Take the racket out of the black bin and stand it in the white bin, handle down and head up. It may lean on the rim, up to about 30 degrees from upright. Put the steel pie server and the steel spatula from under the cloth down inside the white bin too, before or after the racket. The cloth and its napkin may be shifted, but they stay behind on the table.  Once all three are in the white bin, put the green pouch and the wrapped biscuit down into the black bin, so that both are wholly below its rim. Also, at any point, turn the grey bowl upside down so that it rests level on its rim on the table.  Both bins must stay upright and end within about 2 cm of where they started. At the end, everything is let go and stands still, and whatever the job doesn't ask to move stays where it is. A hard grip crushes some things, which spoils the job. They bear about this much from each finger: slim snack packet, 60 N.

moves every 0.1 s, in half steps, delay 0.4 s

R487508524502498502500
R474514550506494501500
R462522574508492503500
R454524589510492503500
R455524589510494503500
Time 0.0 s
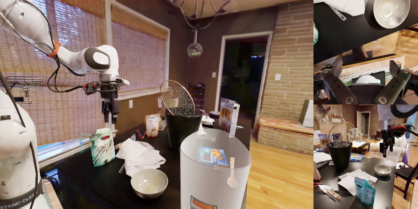C512 R449559414504597477562480424088e375461338

R454522591511494505490
R454520593513494504490
R452520595513494504493
R464516576508496503500
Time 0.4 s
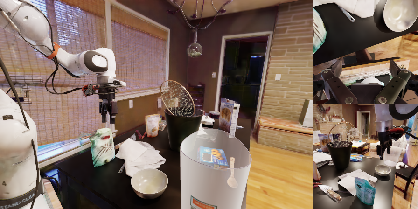C512 R444562422504598480566482427088e377460339

R460516574508498503491
R456518579510498503491
R450522590510496503493
R459518572508498503500
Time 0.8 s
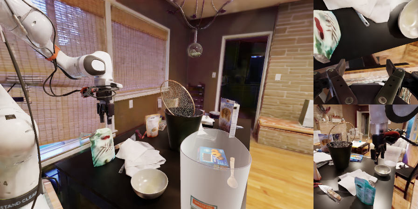C512 R437565434504599485570486430078e380459343

R461522570508498503494
R464524565508498503494
R464526563508498503500
R465524557508498503500
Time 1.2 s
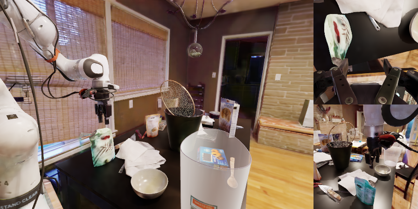C512 R430568445505599489572489432069e383458348

R470522550506500503500
R475520542506500501500
R481516537
R484514530
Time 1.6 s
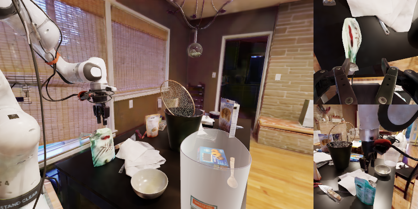C512 R426571451505599491574490433063e386457352

R488512528
R490512528504500499500
R490512528
R491510525
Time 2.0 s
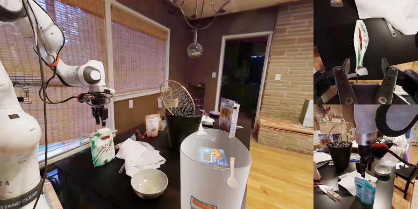C512 R422575456505600493575492434063e388457356

R495506521
R500502516
R502500514
R504498512
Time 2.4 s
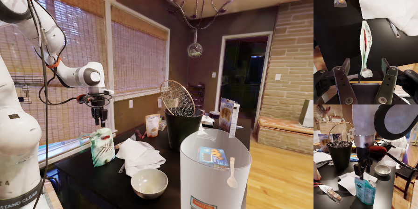C512 R421576458504600494575493434063e389457358

R501500510
R501500506
hold
hold
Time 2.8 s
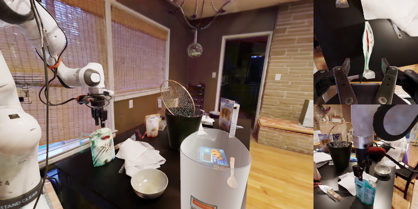C512 R420577459504600494575493434063e390457359

hold
hold
R502512498502500500494
R502524498502500500494
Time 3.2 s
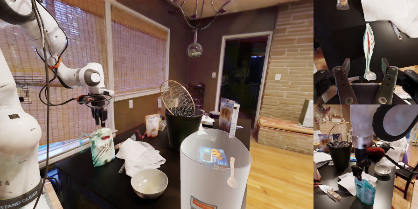C512 R420577460505600495575493434063e390457359

R501542496502500500488
R503556492500500500493
R503558490500500500490
R502554488
R503536490500500500460
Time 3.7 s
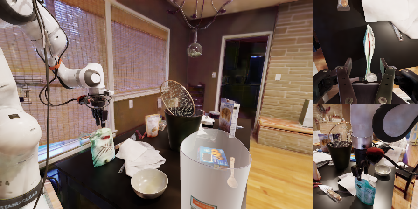C512 R420578461505600496575494434056e391457360

R505522489500500500460
R505508489500500500460
R505504489500500498468
R507502489500500498477
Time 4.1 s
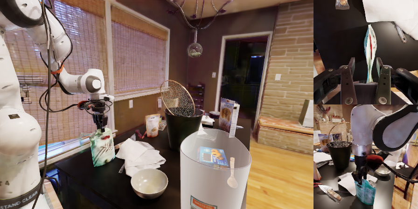C512 R420586461504600496575494434043e393458364

R505502489500500498486
R505502489500502500491
R505502489500502500492
R503502490500502500493
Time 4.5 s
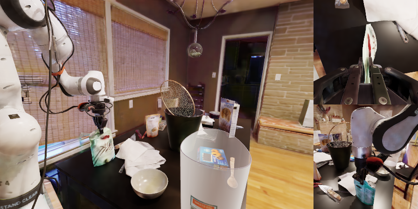C512 R420587461504600496575494434011e394458365

R503502492
R501502492
R501502494
R499502494
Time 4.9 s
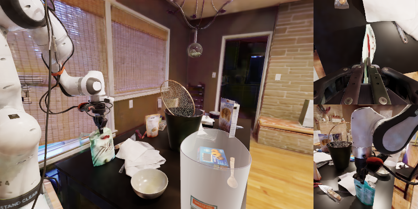C512 R420587461505600496575494434006e394458365

R497480496
R498460498
R496432499
R496406503
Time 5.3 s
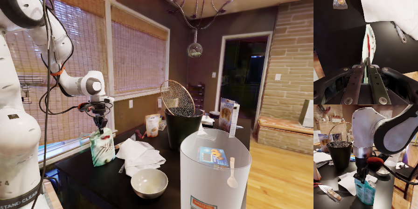C512 R421587460505600496575493434006e393458364

R495394507
R495392511
R493418511
R493444511501496504494
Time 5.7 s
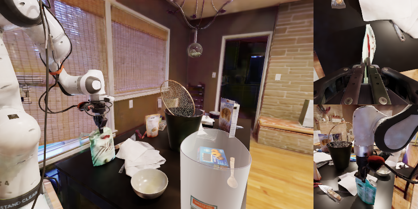C512 R421585459505600495574493433006e392458362

R493466511499496504494
R493476511499494504494
R494478513499494506494
R494480513501496506494
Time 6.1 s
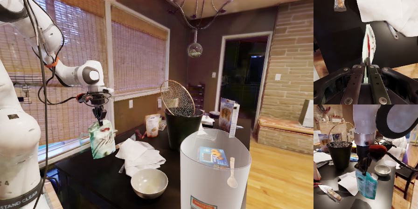C512 R422574458507600496573492432006e387457356

R493486511
R493494509
R495500505
R496504503
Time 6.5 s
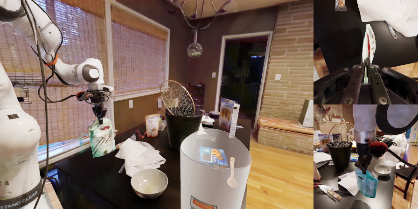C512 R422571458506600496574493433006e387457355

R498506500
R500504500
hold
hold
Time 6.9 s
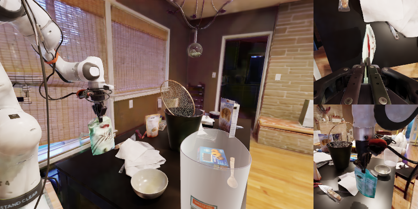C512 R421569460505600496575494434006e387457355

hold
hold
R519500491498500498494
R538500483
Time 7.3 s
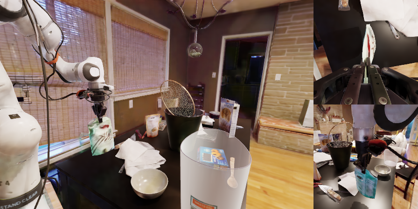C512 R421570459504600496575494434006e387457355

R563500471496498501494
R586500462494496499494
R582502463494496499494
R590502464494496497494
R592504465494494497494
R600504466493494495494
R581502475493494495494
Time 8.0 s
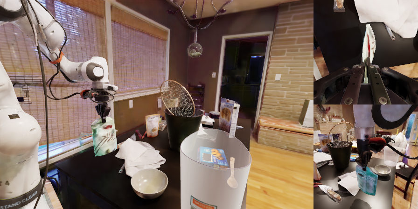C512 R428570457502600495575495434006e389457355

R584502481495494495494
R589502484496494497494
R601502482496492497494
R589502486496494497494
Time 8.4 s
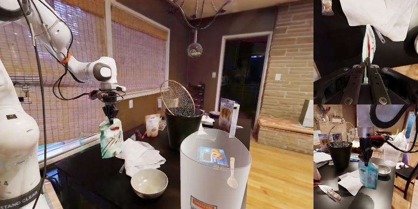C512 R441570452502600494576494435006e391457356

R593502487497494494494
R596502491497492494494
R604500490499492494494
R590500494499492494494
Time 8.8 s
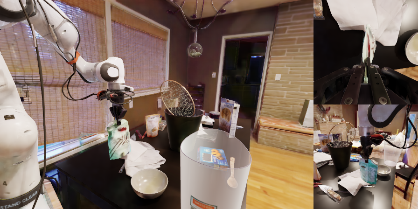C512 R453570450502600493577494436006e395457358

R594500495499492494494
R598500497501492494494
R609498497501492494494
R594500497501492494494
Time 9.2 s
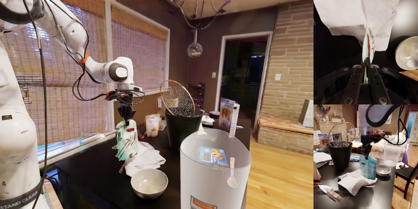C512 R463570448502600493578494438006e398457361

R596502497501492492494
R599504499501492492494
R607504498501490492494
R593504498501492494494
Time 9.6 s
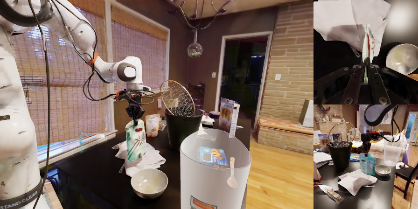C512 R475569447502600494579495439006e403458364

R596508495501492494494
R600512495501490494494
R608516493501490494494
R592514496501492494494
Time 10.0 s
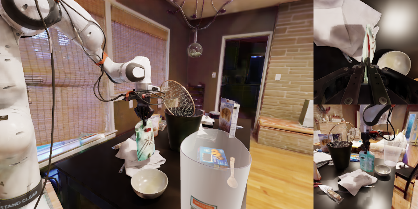C512 R487569447503600495581495441006e409459367

R592522494499492494494
R594526493499490494494
R602530490499490494494
R588526492499492494494
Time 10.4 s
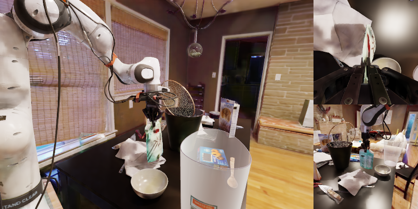C512 R499570445504600496582495443006e415461370

R589534490499492496494
R589540490499490496494
R585540490499490496494
R582546491501492496494
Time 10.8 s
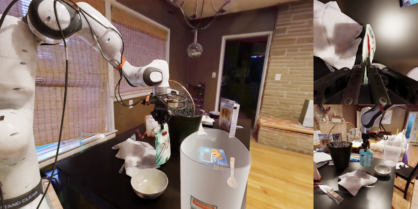C512 R512574443504600496584495446006e422465374

R574552492501492496494
R556550496501494496494
R540546501501494496494
R527530504
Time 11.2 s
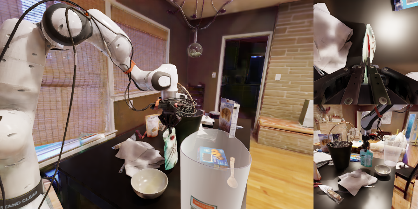C512 R521579441504600496585495448006e429468376

R519516504
R514504502
R512500502
R512500500501498496540
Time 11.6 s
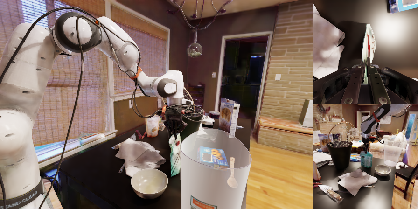C512 R527586440504600496586495449006e434472379

R512500500501498496540
R510502499501498496540
R506502499500498498534
R502504498500498498525
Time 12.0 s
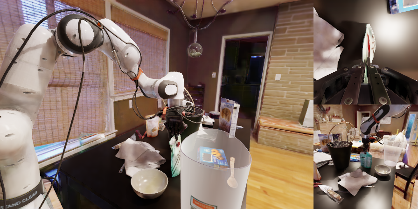C512 R528587440504600496586495450006e435473379

R498504500498498500516
R498504500500500500508
hold
hold
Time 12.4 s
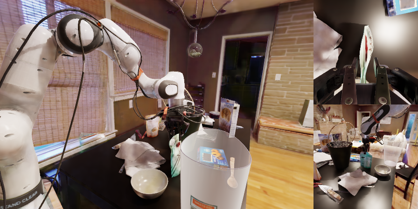C512 R530587440505600497587494450038e435473379

hold
hold
hold
hold
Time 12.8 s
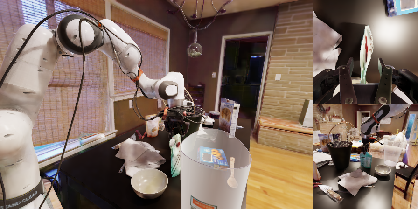C512 R530587440505600497587494451050e435473379

hold
R496470501
R494440501
R492410503
R488390500
R486412498
R485442496
R485474494
R487492496497500506500
R489496495497500506500
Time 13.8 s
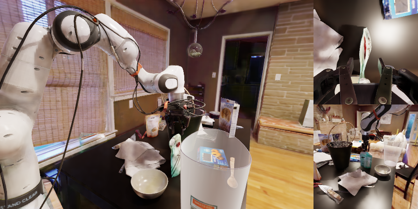C512 R530577441507600498587493451050e433471377

R489496495
R494494499
R496494503
R498494502
